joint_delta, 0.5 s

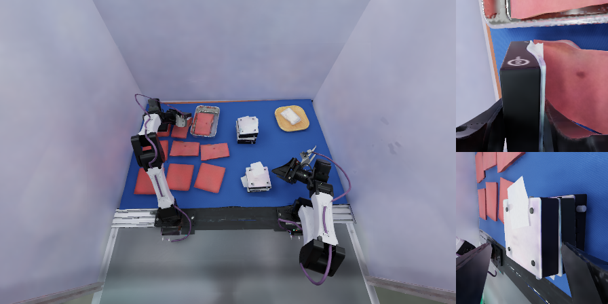R joints -18 34 21 -33 -57 28, 179 -205 136, 62 68 -40, 0 -51 -86, 71. L joints 11 131 107 -33 44 110, 579 318 98, 51 -61 -61, -69 13 -71, 32. Camera -140 45 955, 47 -1 -88, -4 -100 0

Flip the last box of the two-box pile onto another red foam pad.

R500500500500500499501 L501503521419479516513
